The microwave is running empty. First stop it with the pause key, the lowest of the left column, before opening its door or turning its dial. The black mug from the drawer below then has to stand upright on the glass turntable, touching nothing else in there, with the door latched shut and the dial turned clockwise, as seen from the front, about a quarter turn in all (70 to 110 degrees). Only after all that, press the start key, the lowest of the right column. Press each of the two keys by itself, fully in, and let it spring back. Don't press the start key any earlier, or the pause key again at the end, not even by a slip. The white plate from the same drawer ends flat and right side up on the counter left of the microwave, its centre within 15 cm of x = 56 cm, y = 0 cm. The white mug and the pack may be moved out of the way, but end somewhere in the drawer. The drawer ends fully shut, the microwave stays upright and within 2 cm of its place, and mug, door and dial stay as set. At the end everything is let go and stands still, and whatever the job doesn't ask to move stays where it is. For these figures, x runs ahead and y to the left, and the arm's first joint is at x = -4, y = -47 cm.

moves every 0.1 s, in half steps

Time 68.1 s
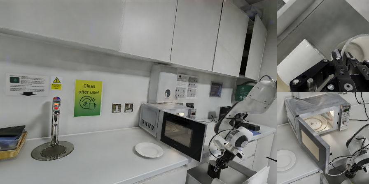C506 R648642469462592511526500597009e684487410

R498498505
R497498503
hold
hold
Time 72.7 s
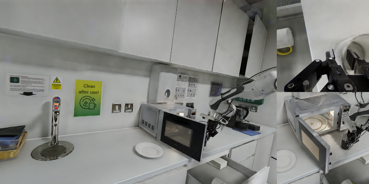C506 R642604504465593486466502594030e690487410

R500498496
hold
hold
hold
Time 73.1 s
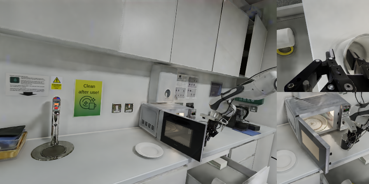C506 R642604503465593485466502594030e690487410

R502470499
R506444498
R509422496
R517408494500504500500
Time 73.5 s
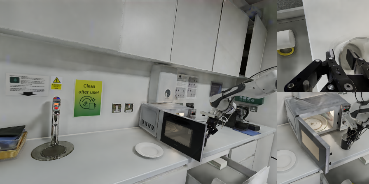C506 R641598504464592484465502594030e692486409

R527424498496512512540
R537444503493518526540
R547476512486530553540
R553500520483536573540
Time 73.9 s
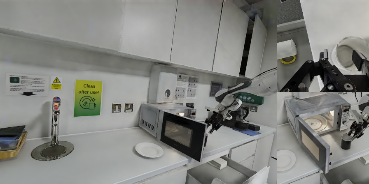C506 R644588505446583484474501596055e695486407

R553522520485544585537
R549540522489548588529
R532558516495550581520
R517570511498548574511
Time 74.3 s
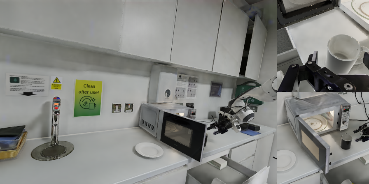C506 R650590509412547499498498600086e695488415

R501584504500544562500
R493592498502542555500
R494586496501534540500
R497576493499526530500
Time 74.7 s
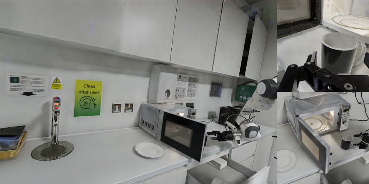C506 R649599511404518519519497598088e690492428

R499554492496516517500
R501534491494508507500
R502520489494504502500
R502512489494502500500
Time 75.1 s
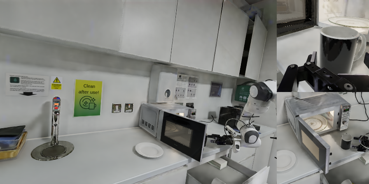C506 R649603511404513524523497597088e687495434

R502510489494502500500
R502512489494502500500
R502512489494500500500
R502510489493500498500
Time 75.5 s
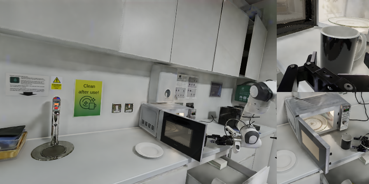C506 R649604510404512524524498597088e687495434

R501508491e511496496
R500506494
R500504496
hold
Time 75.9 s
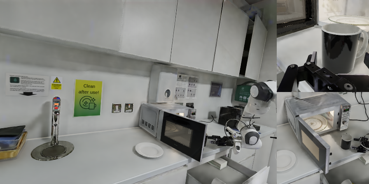C506 R649605510404513524524500597088e688495435

hold
R500494500
R500492500
R500494500
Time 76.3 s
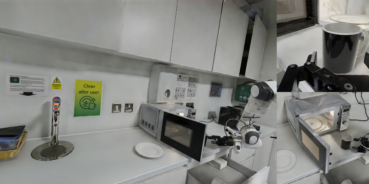C506 R649605509404514523524501597088e689495434

R500496500
hold
hold
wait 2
R487508505
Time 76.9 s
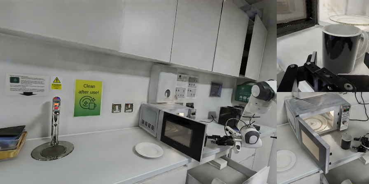C506 R649604510404514523524500597088e689495433

R475514512
R462520519
R456522525
R453524529
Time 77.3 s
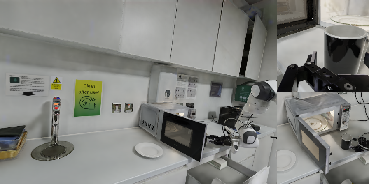C506 R644605510404513523523501597088e688495434

R451524529
R449526530
R449526530
R449526528
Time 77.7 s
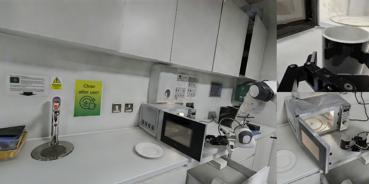C506 R638606512404513523523501597088e685496435

R450524526
R464524523
R476522520
R488520520500502500460
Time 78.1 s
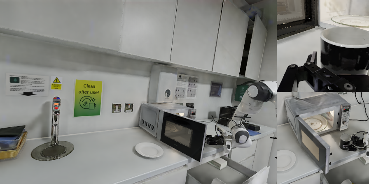C506 R634607513404513523523501597086e684496435

R492518518500502500460
R492518518502502499460
R491518516502502499460
R493518516502502499460
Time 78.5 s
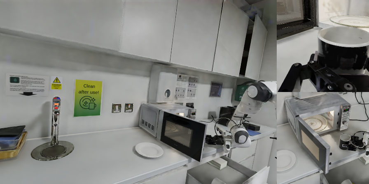C506 R633607514404513524524501597080e683496436

R495518510501500497460
R500518504
R503518501
R504518499
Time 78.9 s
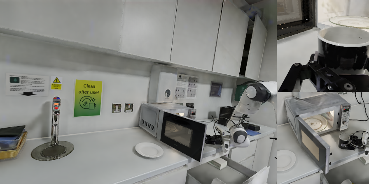C506 R632607515404512524524500597080e682497436

R506518498
R504492499
R501468497
R496444500499502498490
R490420502
R468406510500512500490
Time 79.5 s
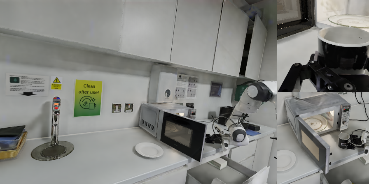C506 R631605517404515524525501597080e682496434

R448396516501520504490
R421402524502530506490
R402414523502536506490
R393426522500540506490
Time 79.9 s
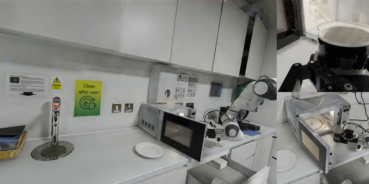C506 R618597524409516539539500592080e681492426

R392432524502542506490
R399436526503542503490
R408436533505540502490
R429440534505532502490
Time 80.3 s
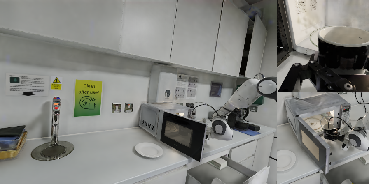C506 R601593527419515557557502582080e676491421

R449444530505526502490
R480454525504516500490
R498462522506510500490
R509468518506506500490
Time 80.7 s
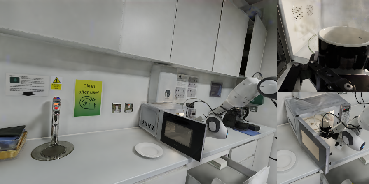C506 R595590529423515562563503577080e674492420

R512470515506504500490
R511470511506504500490
R511470511506504500490
R510470509506502500490
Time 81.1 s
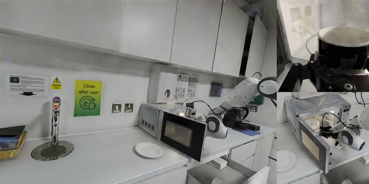C506 R595590531424514563564501577080e674492420

R510474505
R511480500
R507486495
R503494492
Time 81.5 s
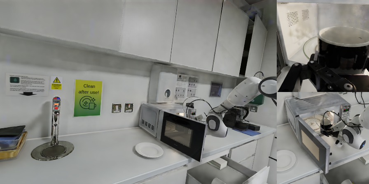C506 R596587532425513565565500576080e675491420

R500500489
R500504489
R498506490
R497504493
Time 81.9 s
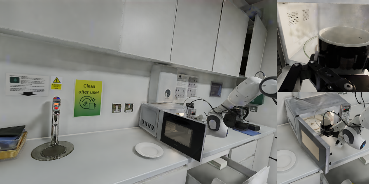C506 R596587531425514564565500576080e676491419

R498500494
hold
hold
hold
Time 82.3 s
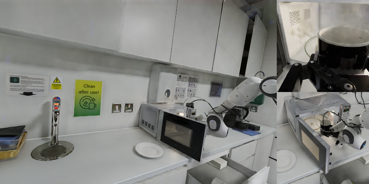C506 R596587531424514564565500576080e676491419

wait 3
R481502522
R462506540
R439508564
R421518584
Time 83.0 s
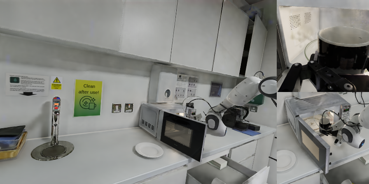C506 R593584534424512563564499577080e674492421

R411530596
R405540603493504498490
R410546601492504497490
R412548596493504498490
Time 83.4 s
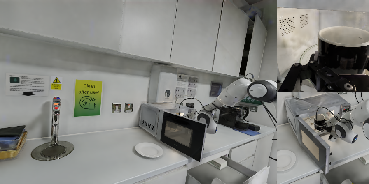C506 R582585544423511563563499578080e666497428

R428550581493506498490
R440552568493506498490
R452554555493506498490
R456552547493504498490
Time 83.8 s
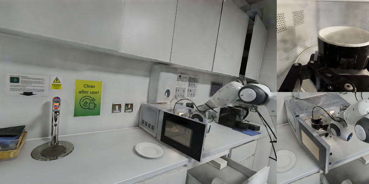C506 R575589552423512563563499578080e660503434

R461552543493504498490
R462552540495506498490
R468544534496506500490
R474536527496506500490e480532527
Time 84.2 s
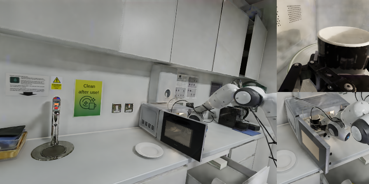C506 R572593555423512563563499578080e657506437

R480530521496504500514e485524523
R486524518496504500508
R490522519497506497508
R491526516497504497500
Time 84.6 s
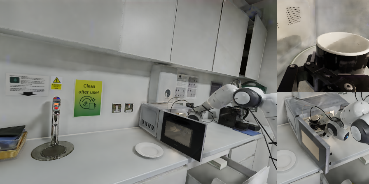C506 R571592556423511563564500577088e657507438

R493534509496504495500
R494534507
R498526505
R499512503
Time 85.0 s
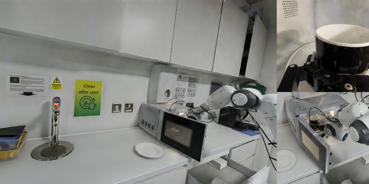C506 R570596557424514564564500576088e656509440

hold
R502494499
R503492497
R518488485
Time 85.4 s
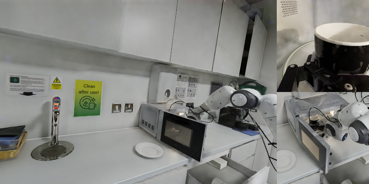C506 R570597558424514564565500576088e655510440

R532484473
R544478459
R557472448
R562468440
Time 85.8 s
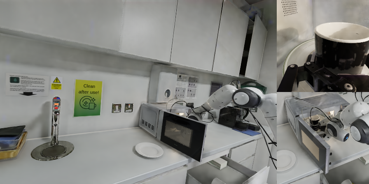C506 R574596556425515565565500576088e658507438

R567466434
R582462417
R596458403502496506500
R606456391502494506500
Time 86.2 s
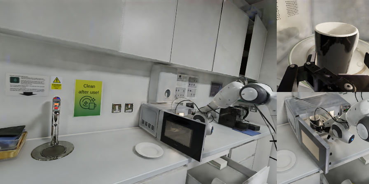C506 R584593549426516566567500575088e664500432

R610454385502494506500
R595456395502494506500
R577460406502494506500
R549468426502492506500
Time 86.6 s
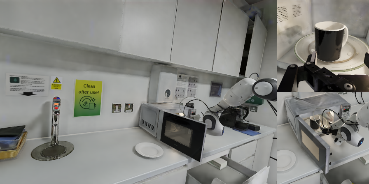C506 R596589539427516566567500574088e673493424

R528478444502492506500
R515484460502492506500
R507490469502494506500
R505492474502494506500
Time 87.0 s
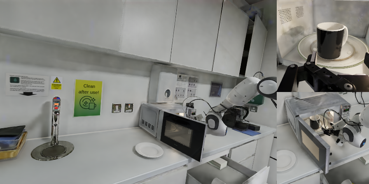C506 R598588536426516566566500575088e675492421

R506492476502494506500
R507492478501494504500
R505492485
R503492490
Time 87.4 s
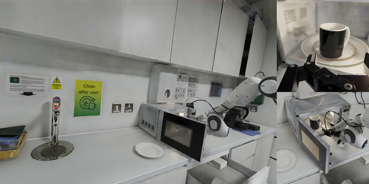C506 R599587533425514564565499576088e677491420

R499494496
R497498499
R496502501
R496504501
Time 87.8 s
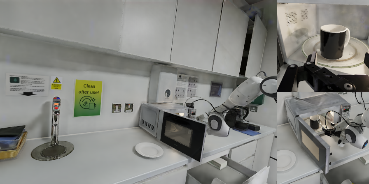C506 R599586533424514564564500577088e677491419

R496504501
R497504503
R497504503
R500504504
R500504504
R500504504
R499504503
R497504503
R497504503
R497504503
R497504503
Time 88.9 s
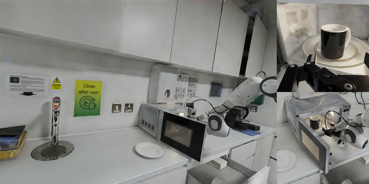C506 R599587532424514564564501577088e677491420

R498502505
R500500504
R499500503
hold
